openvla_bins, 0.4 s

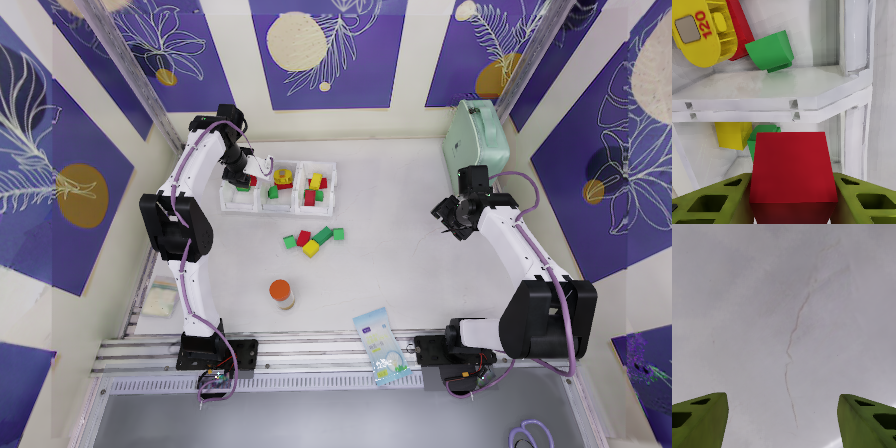R 308 -7 845, 1 11 99, 71 70 -8, 50. L -263 -139 905, 5 29 96, -18 94 -28, 31. Camera 853, -1 -51 -86

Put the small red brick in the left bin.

128 128 128 128 128 128 138 114 121 137 125 129 114 55
